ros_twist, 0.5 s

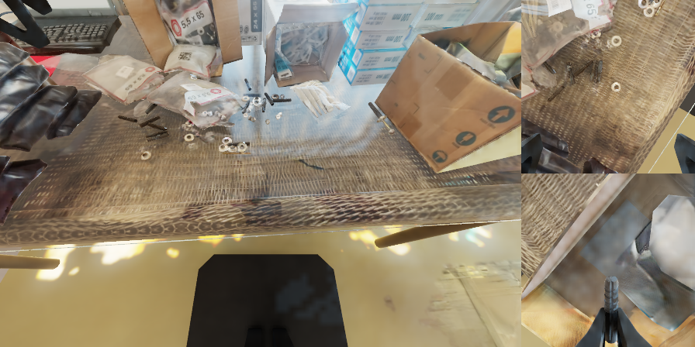R 508 -403 212, 9 13 -99, 83 -56 0, 8. L 481 290 248, 11 -18 -98, -87 -49 -1, 99. Base. Camera 219 26 332, 50 0 -86, 0 -100 0

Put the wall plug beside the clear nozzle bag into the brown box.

right_twist: {linear: {x: 0.025, y: -0.118, z: 0.003}, angular: {x: 0.02, y: -0.03, z: -0.07}}
right_gripper: {position: 0.000}
left_twist: {linear: {x: 0.000, y: 0.000, z: 0.000}, angular: {x: 0.00, y: 0.00, z: 0.00}}
left_gripper: {position: 0.099}
cmd_vel: {linear: {x: 0.000, y: 0.000}, angular: {z: 0.000}}
